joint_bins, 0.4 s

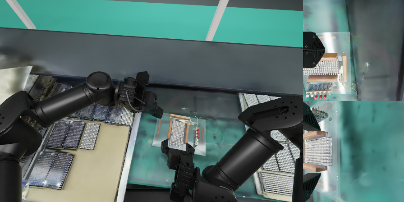R joints -102 -27 153 -147 63 63 83, 339 -121 40, 61 -11 -79, 19 98 0, 85. L joints 97 147 93 -87 160 42 56, 455 -37 103, 1 -42 -91, -18 -89 41, 0. Camera 163 -4 740, 50 1 -87, 1 -100 0

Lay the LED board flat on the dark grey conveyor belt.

132 128 129 133 129 128 125 198 128 128 128 128 128 128 128 0
